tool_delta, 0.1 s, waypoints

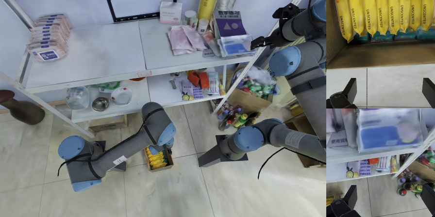R 463 511 581, -1 87 49, 100 -1 4, 87. L 41 1366 295, 0 100 4, -23 -3 97, 88. Camera 1691, 0 89 45, 100 0 0

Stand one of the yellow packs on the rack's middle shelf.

L536477534503501489500
